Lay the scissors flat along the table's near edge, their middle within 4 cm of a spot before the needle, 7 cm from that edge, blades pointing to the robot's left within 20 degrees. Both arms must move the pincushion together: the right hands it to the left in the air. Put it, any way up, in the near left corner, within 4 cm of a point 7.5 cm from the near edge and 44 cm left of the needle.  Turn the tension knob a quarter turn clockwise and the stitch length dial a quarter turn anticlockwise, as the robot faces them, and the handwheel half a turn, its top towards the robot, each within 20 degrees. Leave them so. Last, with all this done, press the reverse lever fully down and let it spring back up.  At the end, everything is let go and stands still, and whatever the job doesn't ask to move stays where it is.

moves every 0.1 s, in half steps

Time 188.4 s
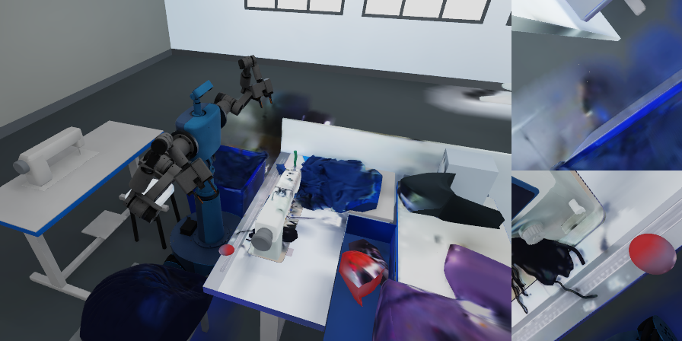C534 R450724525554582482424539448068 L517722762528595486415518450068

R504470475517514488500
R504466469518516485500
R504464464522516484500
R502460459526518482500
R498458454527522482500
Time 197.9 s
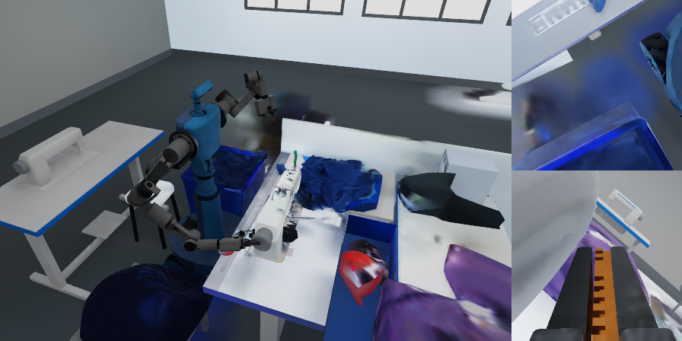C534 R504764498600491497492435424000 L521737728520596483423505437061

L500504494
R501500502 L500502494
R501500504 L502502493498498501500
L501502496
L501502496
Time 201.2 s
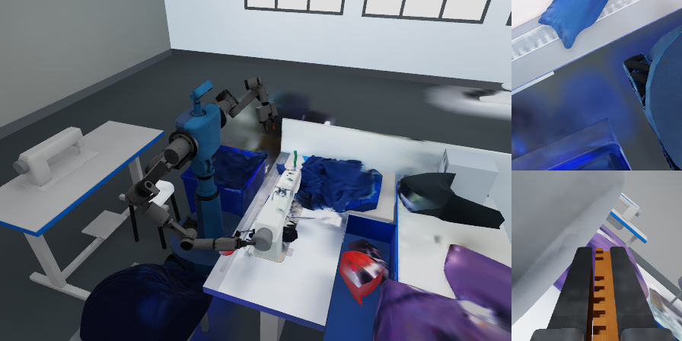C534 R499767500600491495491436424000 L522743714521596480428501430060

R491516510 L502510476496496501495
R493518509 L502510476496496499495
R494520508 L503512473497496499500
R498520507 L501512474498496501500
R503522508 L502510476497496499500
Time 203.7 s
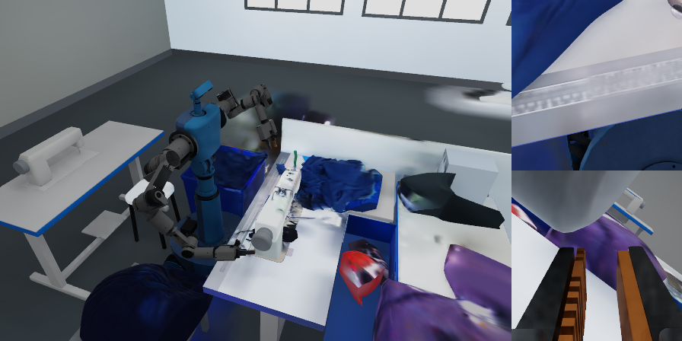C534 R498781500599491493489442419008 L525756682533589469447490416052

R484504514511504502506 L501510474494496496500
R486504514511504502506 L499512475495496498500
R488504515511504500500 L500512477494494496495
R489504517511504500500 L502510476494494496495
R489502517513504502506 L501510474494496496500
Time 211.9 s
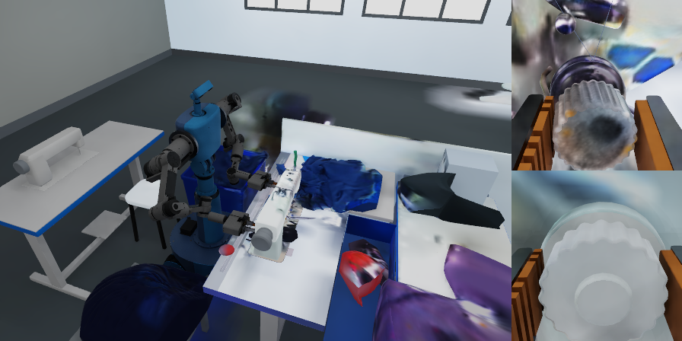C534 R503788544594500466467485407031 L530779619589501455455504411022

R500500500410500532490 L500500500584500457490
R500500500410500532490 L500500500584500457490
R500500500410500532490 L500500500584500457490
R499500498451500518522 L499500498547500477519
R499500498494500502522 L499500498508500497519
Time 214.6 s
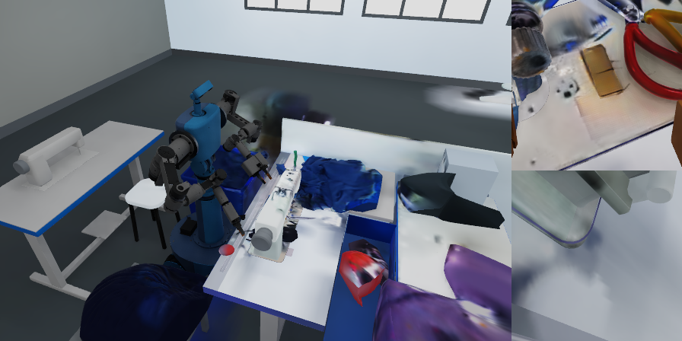C534 R484793539551559437506425435068 L516771621559561447432502426045

R480504486520504520500 L485480501493500534505
R478506487521504518500 L485482499493500534505
R478504487522504515500 L485482499493502534500
R480504486524500513500 L485480499493500534500
R479506484525502510500 L487480498493500534500
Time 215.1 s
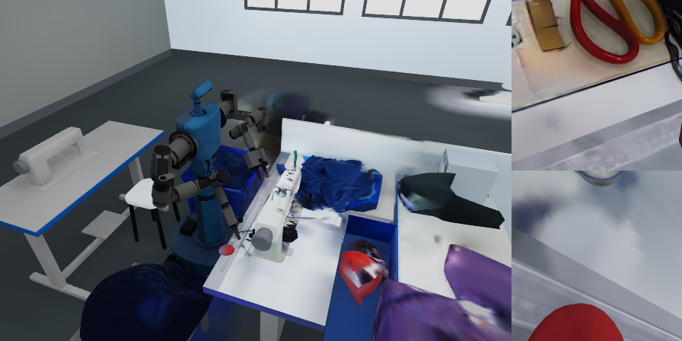C534 R478795535539578451515442420068 L511767620536573442436474428050

R479506484527502510500 L484480497491500535500
R478506485527500505500 L484480497491500535505
R480504486524502502500 L487482498492500532505
R487502488516502503500 L494488500497500520500
R490502491515500501500 L493490498496500518500
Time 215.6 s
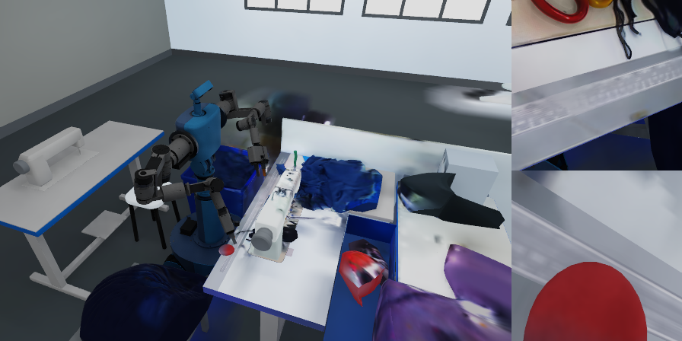C534 R473796533535588469518461410068 L507763620514577437445454431055

R488504491518500498500 L490486497494500524500
R485506488518502498500 L491488499495500523500
R488504490516502498500 L491490499497500520500
R489504493516502496500 L491490499497500520500
R489504493515502495500 L493490498496500518500
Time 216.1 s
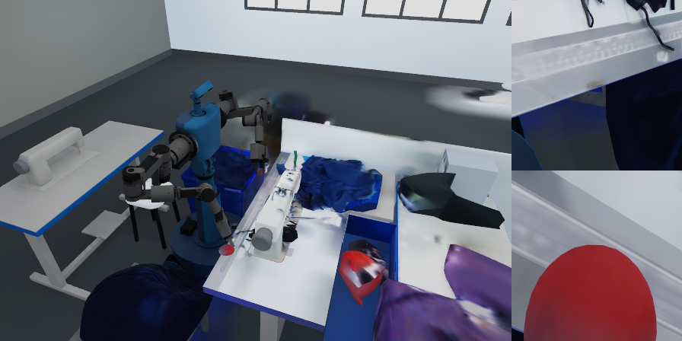C534 R471797530538591483517475405068 L504760619498575434455441433055

R488504491514502497500 L493492498497500516500
R494502496508502499500 L496496501499500509500
R494502496508502497500 L496496499499500509500
R494502496509500495500 L496494499498500511500
R494502494509502495500 L496494499498500511500
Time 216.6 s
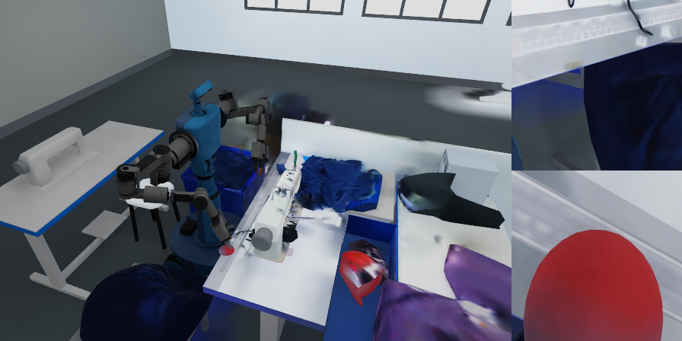C534 R469798529541591491515483403068 L502758619490574433462435434055

R494502496509502497500 L497494499497500510500
R494502496508500497500 L497494499497500510500
R495502498508500497500 L497494499499500509500
R495502498508502497500 L497496499499500509500
R497502497
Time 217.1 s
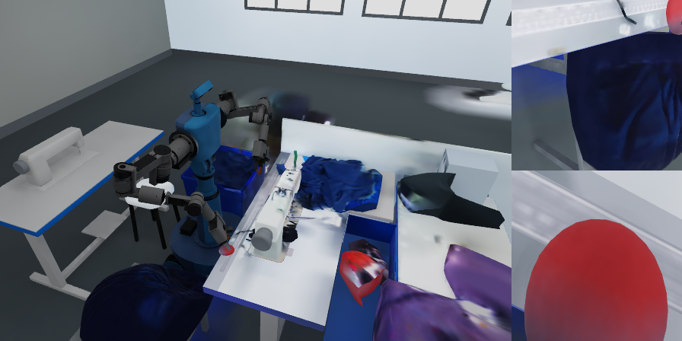C534 R468798529543590497514490402068 L502757619484571432467431436055

R497502497504500499500 L498498501499500504500
R497502499505500496500 L497496499498500507500
R497502497505502496500 L497496499498500507500
R497502497506502498500 L496496499498500507500
R496502499508502497500 L497496499498500507500
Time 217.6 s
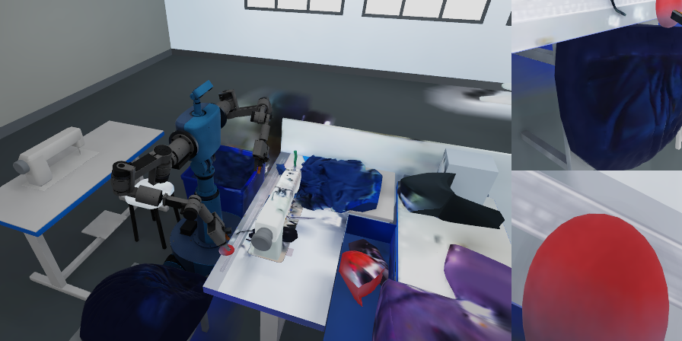C534 R467799528546589501514494401068 L501755619480569431471428437055

R495500498507500495500 L498498501498500507500
R497502497505500496500 L498498501499500509500
R497502497505502496500 L497496499499500509500
R497502497505502496500 L497496499498500507500
R497502497506502498500 L498496501498500505500
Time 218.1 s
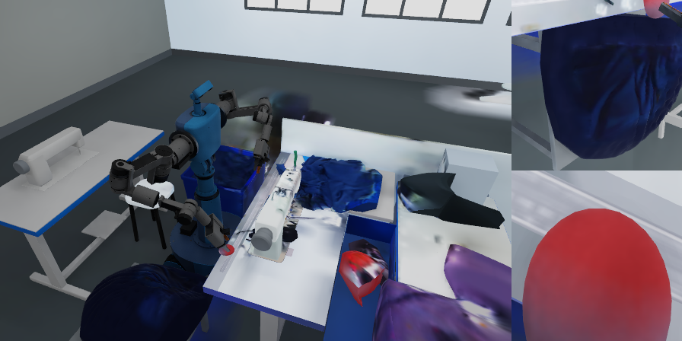C534 R466799528549587505513499401068 L500755619475567430476425438055

hold
hold
hold
hold
R496510501
R496518501500502500500
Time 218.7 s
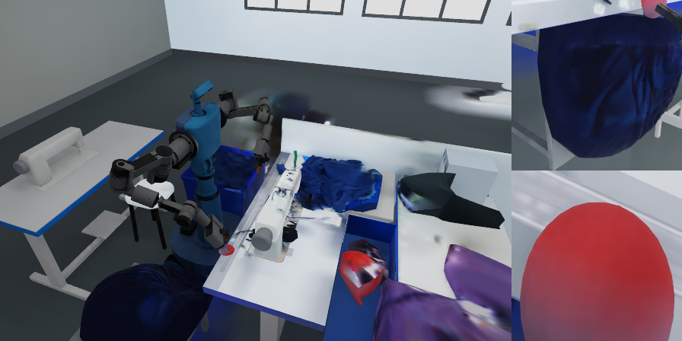C534 R466800527549587506512500401068 L500754619475566429477425438055

R496520501
R496522501500502500500
R498522501
R501522502
R501518502
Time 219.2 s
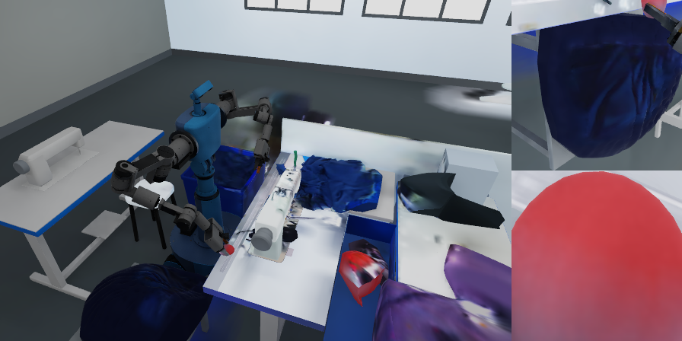C534 R465806527549587505511500401068 L500754619475566429477425438055

R498512501
R498508501
R500508500
R500504500500500500470
R500500500500500500470
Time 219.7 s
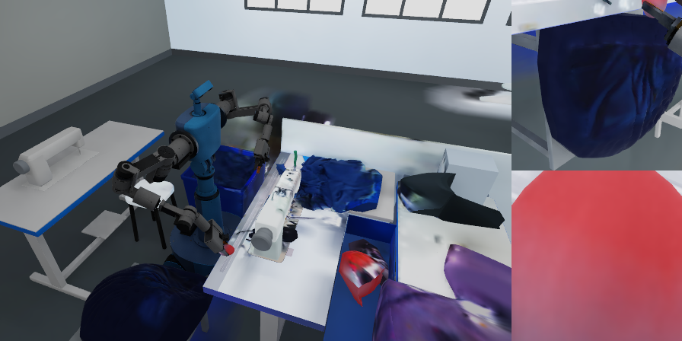C534 R465808527549587505511500401054 L500754619475566429477425438055

R500500500500500500485
R500500500500500500485
R501500502500500500485
R498492501
R495482498
R495480498
R497480499
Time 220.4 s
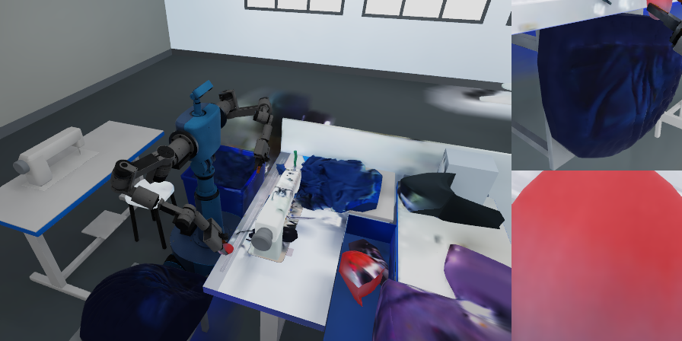C534 R464805527549587505510500401054 L500754619475566429477425438055

R498478501
R499478503
R499480503
R499478503
R501488502
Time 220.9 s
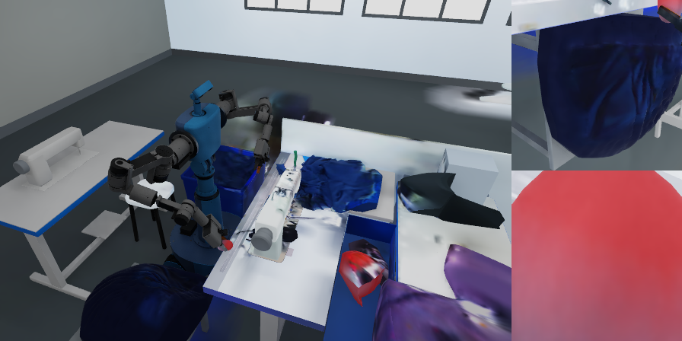C534 R464800528549587505511499401054 L500754619475566429477425438055

hold
hold
hold
R502500506502498499490
R511500517504492499490
R520498533506486498490
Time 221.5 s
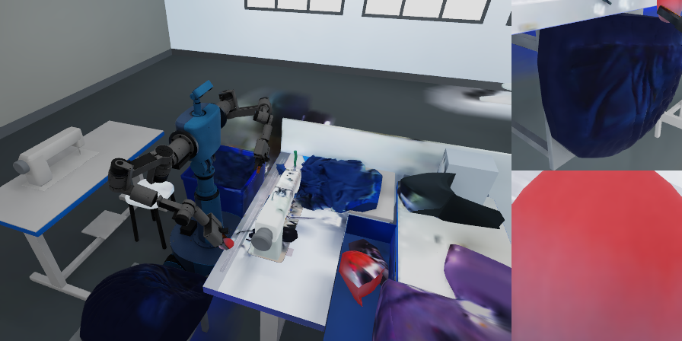C534 R465799530550586508515501401054 L500754619475566429477425438055

R528498549508480497490
R534496564511474496490
R539490579515468495490
R543484591516464492490
R546478600517462488490
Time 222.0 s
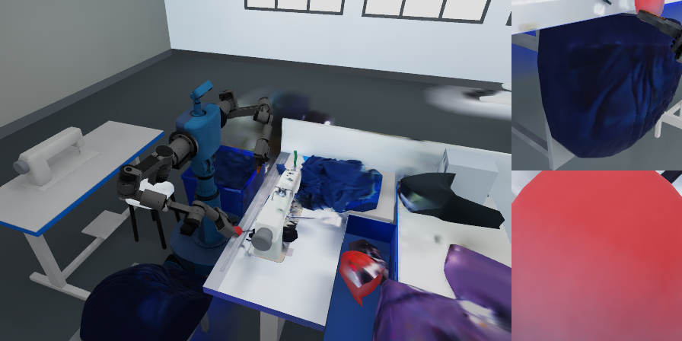C534 R476796550549581533543511410054 L500754619475566429477425438055

R548472610521460486490
R547464613522458484490
R543456614520460480490
R541450615522462479490
R537446608522462477490
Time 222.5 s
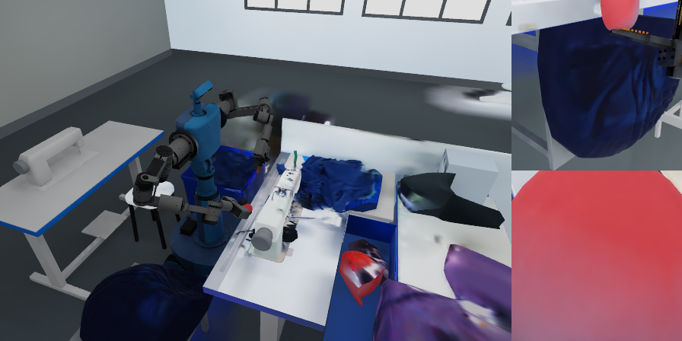C534 R488785580543563565576514436054 L500754619475566429477425438055

R533442605523466475490
R531442597523470475490
R527442586522474477490
R521446575519478481490
R517452564517482481490
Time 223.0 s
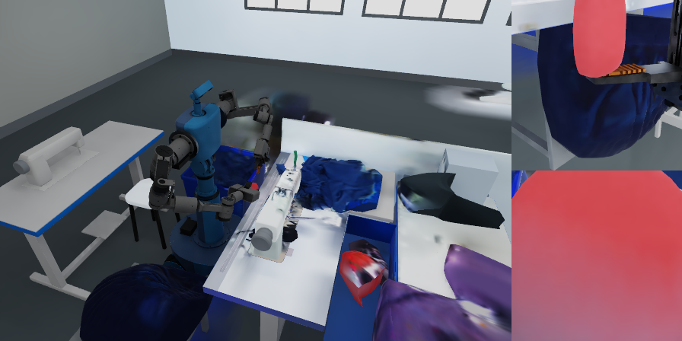C534 R496770603535539585592504460054 L500754619475566429477425438055

R512460551514486485490
R509470537511490490490
R506482521506494494490
R501494508
hold
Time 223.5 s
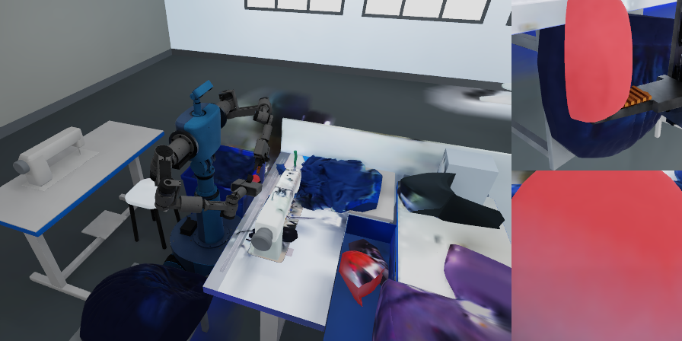C534 R497764610532531589594500466054 L500754619475566429477425438055

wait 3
L497508491
L494514483
L493514481
L494514483
L495510491
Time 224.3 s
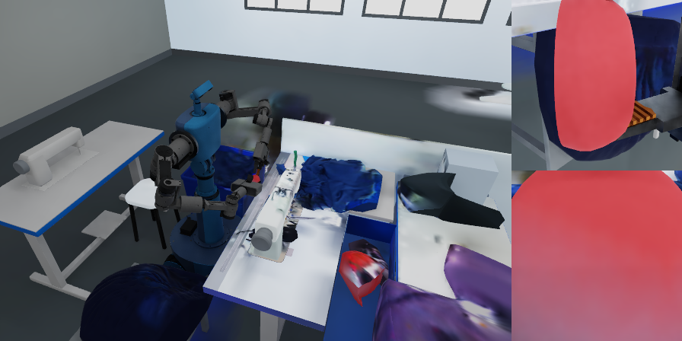C534 R497764610532531589594500466054 L499757615474566429477425438055

L495508491
L495510487
L496510489
L497510491
L495510491
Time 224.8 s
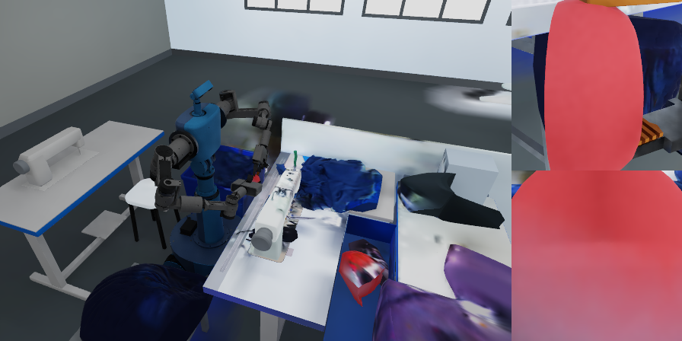C534 R497764610532531589594500466054 L498760612474566429477425438055

L495508491
L497508492
L497506492
L497506492
L498506494
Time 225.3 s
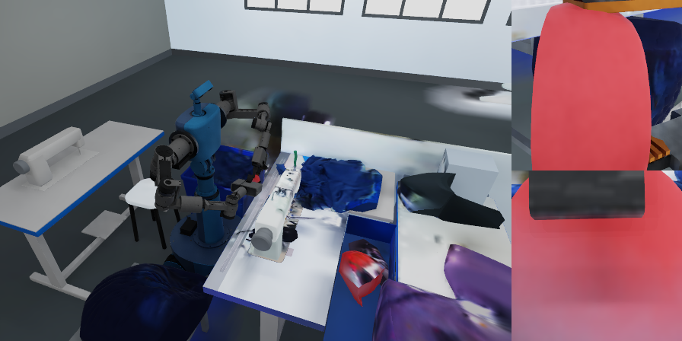C534 R497764610532531589594500466054 L498762610474566429477425438055

L496506495
L496504495
L499504496
L499504496
L499504496
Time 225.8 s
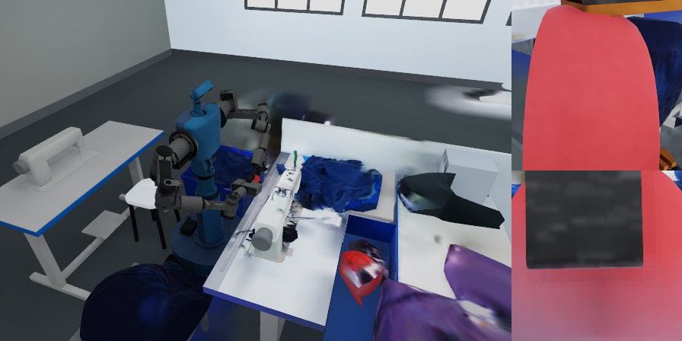C534 R497764610532531589594500466054 L497763609474566429477425438055

L499502496
L499502496
L499504496
L499504498
L499504498
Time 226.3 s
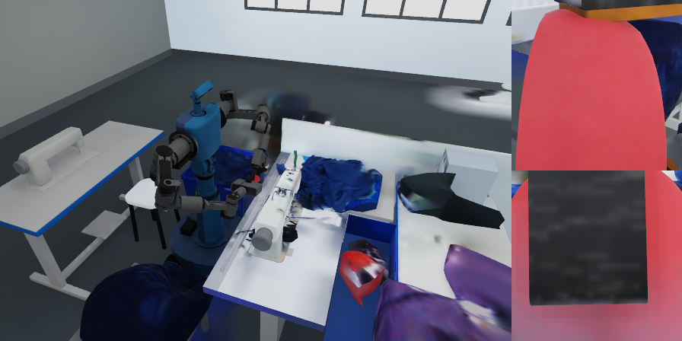C534 R497764610532531589594500466054 L497764608474566429478425438055

L499502496
L497502497
L497504497
L499504496
hold
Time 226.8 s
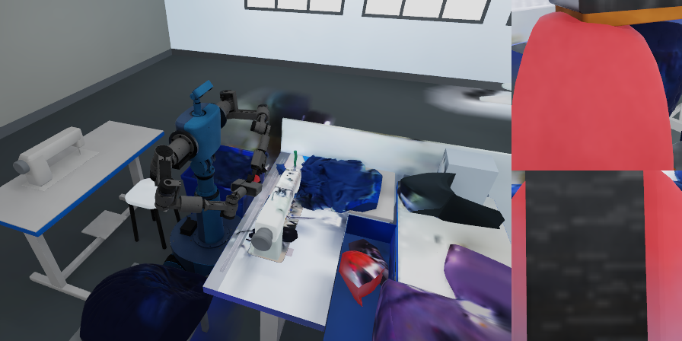C534 R497764610532531589594500466054 L496765608474566429477425438055

L499502498501500502460
L499500498500500500460
L498500501502500499483
L500500500502500499489
L500500500500500500491
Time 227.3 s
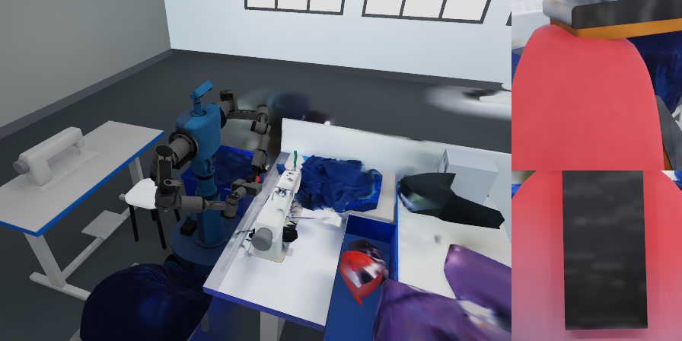C534 R497765610532531589594500466054 L497764607475566429477425438022

L500500500500500500491
L500500500500500500491
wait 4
R500500500500500500515
R500500500500500500515
hold
hold
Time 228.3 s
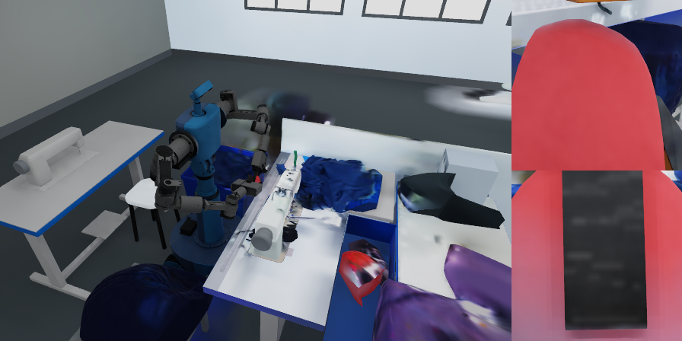C534 R497764610532531589594500466069 L497764607475566429477425438022

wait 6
L505506509503500497490
L523522534509504490490
L545544567517508481490
L572560600524510472490
L592568633534512464490
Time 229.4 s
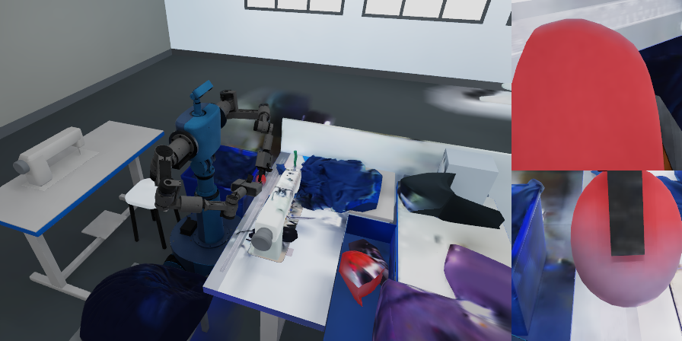C534 R497764610532531589594500466069 L508775624483580442461441430022

L605570662542514462490
L614564689546514462490
L617554709550512463490
L614538723556508465490
L602518725556506467490
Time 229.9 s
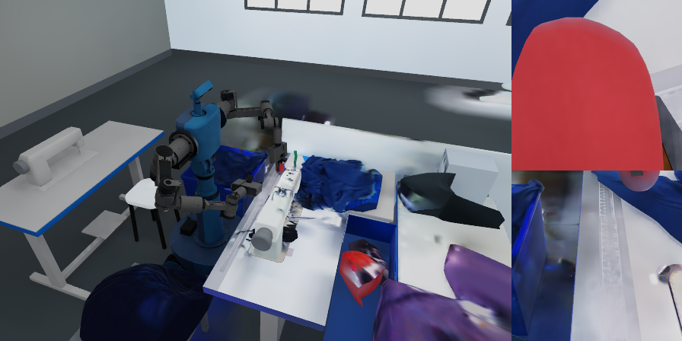C534 R497764610532531589594500466069 L538789679511599488439496421022

L588500723554504472490
L571486710552500479490
L548476682547498483490
L532472650538496487490
L518474610529498492490
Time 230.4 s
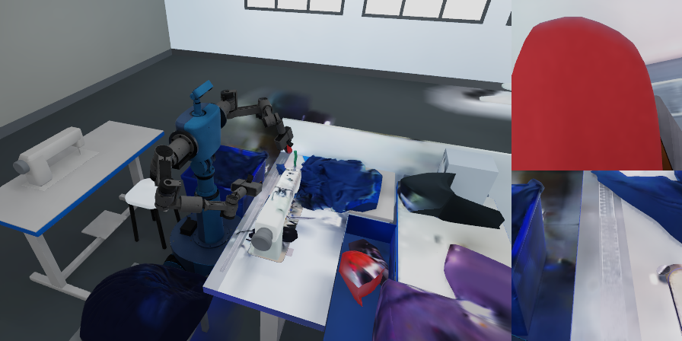C534 R497764610532531589594500466069 L552785728527592529441540429022

L508484563518498496490
L504494522506498498490
hold
hold
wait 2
R504510494494510506500 L501510504503500497490
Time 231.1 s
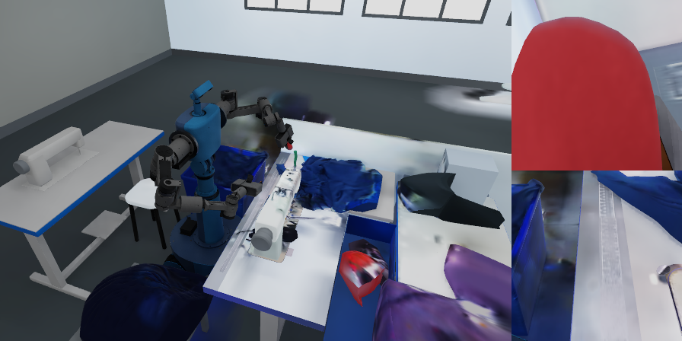C534 R497765610533532589594501465069 L553784733529589534443545431022

R509520488488522513500 L502520506507500495490
R510522486485524512500 L503524503507500495490
R510522488484522510500 L501524504506500494490
R510522488486522509494 L502524506508500493490
R510520488487522507494 L504524505509500495490
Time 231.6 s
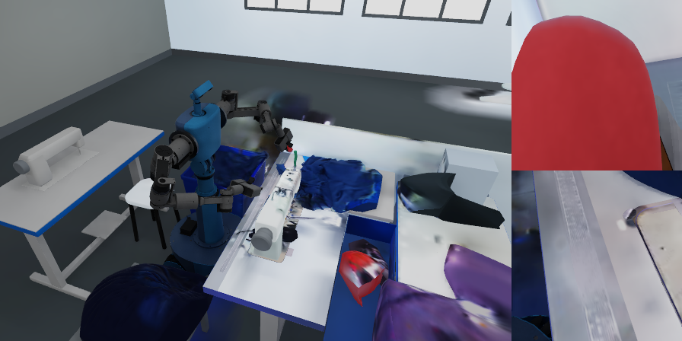C534 R500771607546547575583506445065 L554790735534585540445553435022

R512520487489520506495 L503522503506500494490
R512522485487520505500 L501524504506500494490
R510520488489520504500 L502524506509500495490
R510520488490518501500 L502524506509500495490
R510520488490518501495 L503524503506500494490
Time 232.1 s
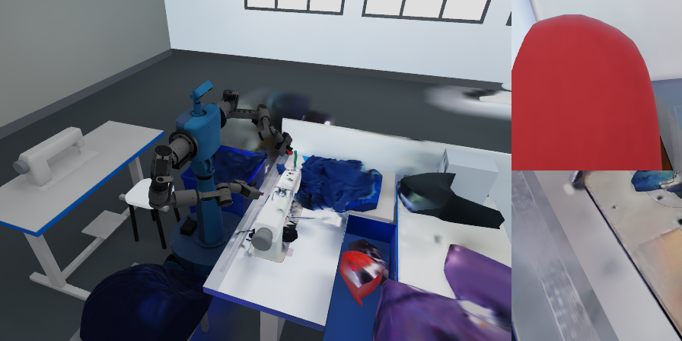C534 R503777603557556560570504429060 L555797736538580546449560439022

R510520488490518501495 L503524503506500494490
R512520487491516499495 L504522505509500495490
R512520487493516498500 L502522506509500495490
R512518487494518500500 L501518502
R513518489493516498500 L500514500
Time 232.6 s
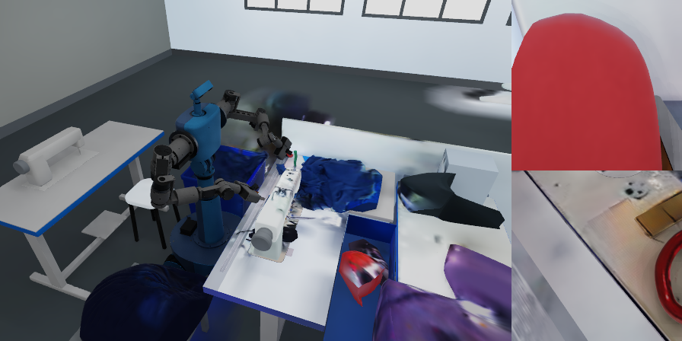C534 R506782599566560545556500417055 L555802737541575551451566443022

R513518489494514496495 L500512500
R510520488494514496495 L500510500
R510520488495514498500 L500504500499500498515
R513518489497516497500 L500498500499500498515
R515518488497516497495 L497492497500500500511
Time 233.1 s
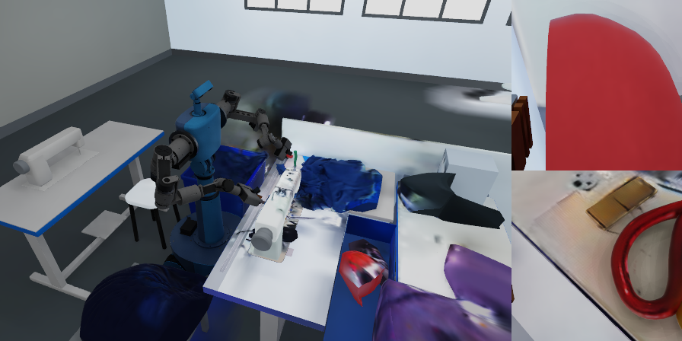C534 R510787596574559532542496410050 L556803737542575551452566443038

R513518489497514497495 L496488495500500500506
R513516489499514496495 L493484492
R511516490501514496500 L489480487
R512518487501514496500 L488480485500500500505
R513518489501514496500 L488480485500500500505
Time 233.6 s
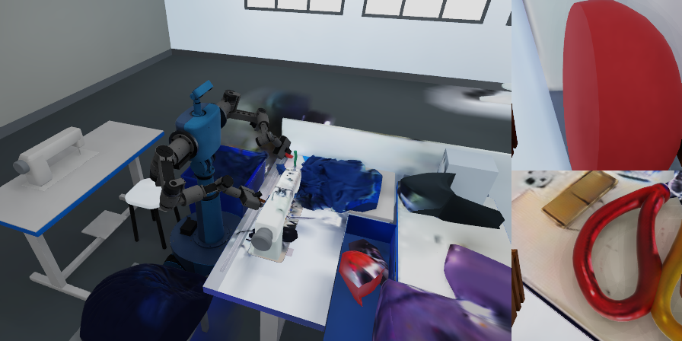C534 R513791593580557521529495405045 L554799735542575551452566442046

R515518488501516497495 L491480486
R515516488501514497495 L491480486
R506508494499508498500 L493488492
R506508494500506500500 L495488493
R510512492502510499500 L495484491
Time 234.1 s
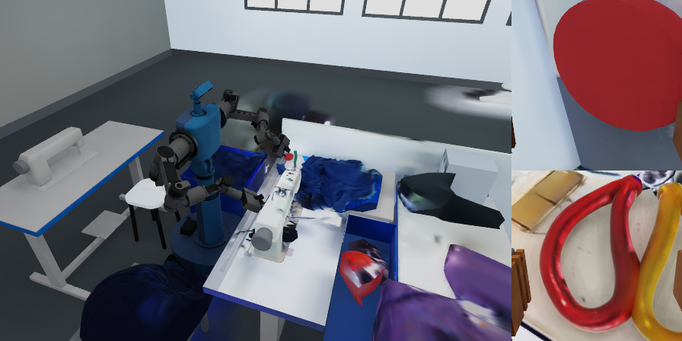C534 R516795590582555513519495402041 L552794732542575551452566442046

R508510493502510499500 L493486492
R508510493503508501500 L494488494
R510510492503510501500 L495488493
R509508495502508499500 L495488493
R505506496500506500500 L496490495
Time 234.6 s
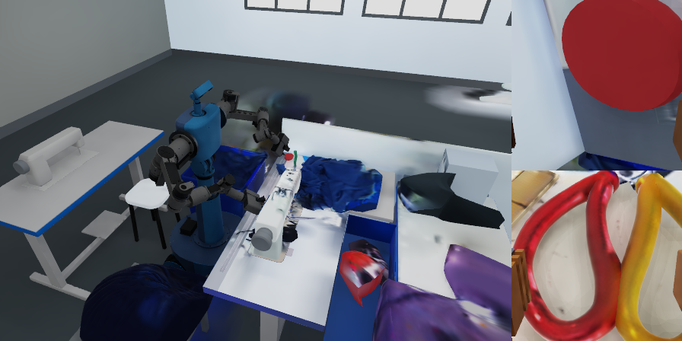C534 R518797588583555507511497401041 L550791730542575551452566442046

R506506494501506502500 L498490494
R507506495501506502500 L498490494
R505506496501506502500 L497492497
R505504496503506501500 L497494497
R504504494 L499494496
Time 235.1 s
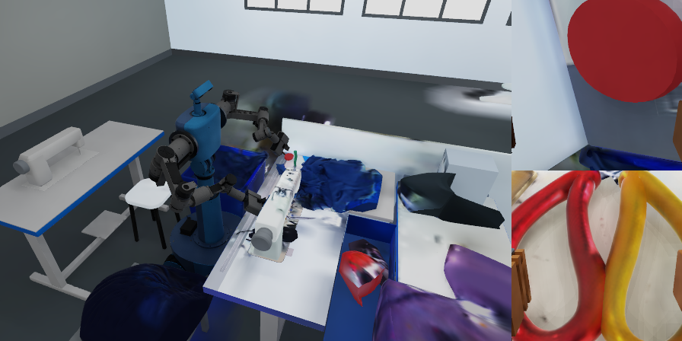C534 R520799587583556503505498400041 L549789729542575551452566442046

R503504497500504500500 L499494496
R504502499 L497496499
R504502499501504502500 L497496499
R503504497 L499494498
R501504497 L499496498
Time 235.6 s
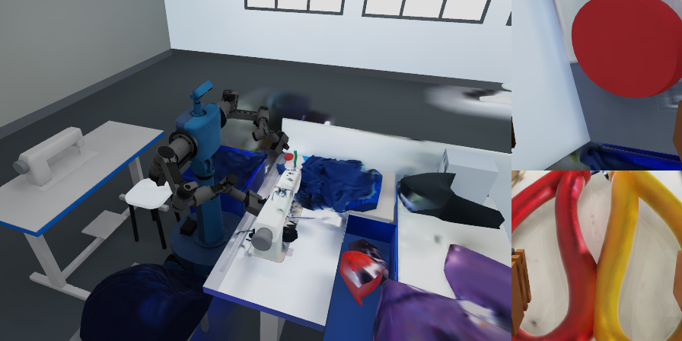C534 R520800586582557501502498400041 L549787728542575551452566442046

R501502497500504500500 L499496498
R503502497 L499496498
R504502499501502502500 L497496497
R503502497501504502500 L497496497
R501502497 L499496498
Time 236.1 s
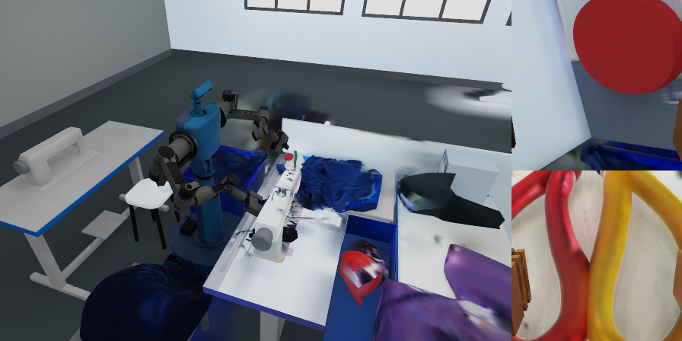C534 R521801586581558499499499400041 L549786728542575551452566442046

R502502499501502502500 L499496498
R504502499501504502500 L499496498
R503502497 L499496498
R501502497500502500500 L497496499
hold
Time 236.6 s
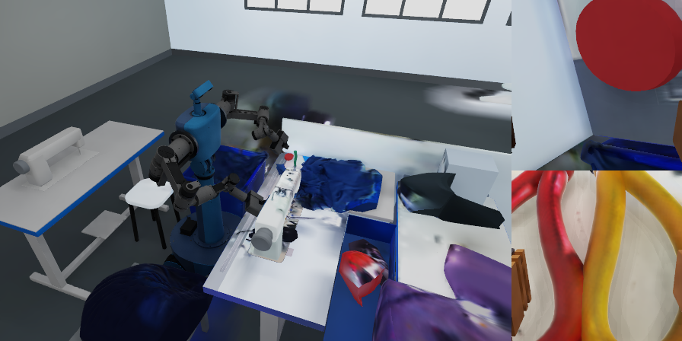C534 R521801585581559497497499400041 L548785727542575551452566442046

hold
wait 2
R508504504
R516506509500502500500
R514508510
R512512509502502499500
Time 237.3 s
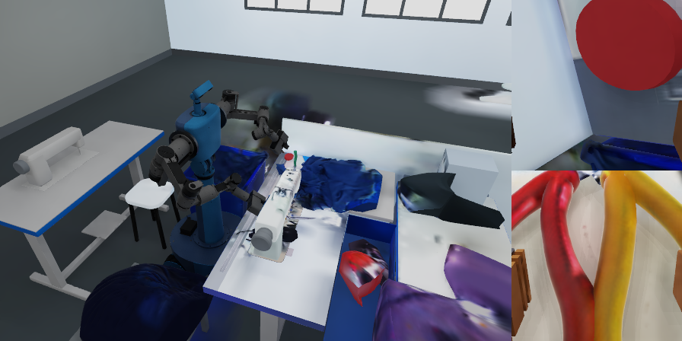C534 R524802586581558496495499400041 L548785727542575551452566442046

R508516504
R503516503
R503512501
R500510500
R500510500
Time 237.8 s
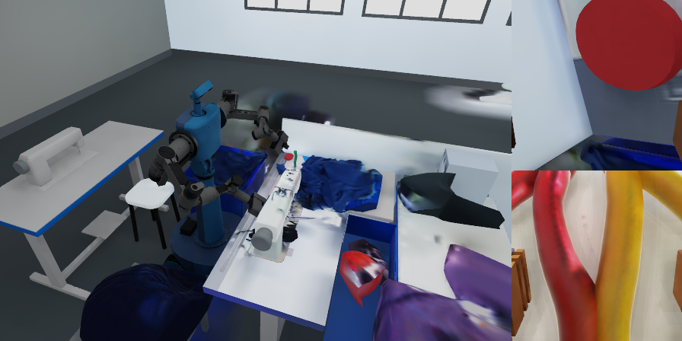C534 R525806586581558495495499400041 L548785727542575551452566442046

R500508500
R500508500
R501504502500500500460
R499500503500500500460
R500500500500500500474
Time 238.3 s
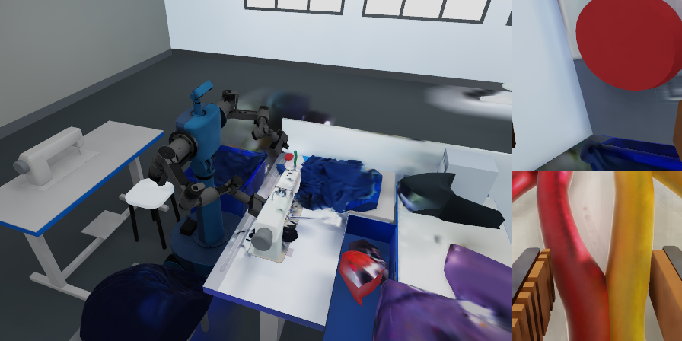C534 R525807586581558495495499400027 L548785727542575551452566442046

R500500500500500500474
R500500500500500500474
R496490499
R489480500
R487478500
R490476497
R495486498
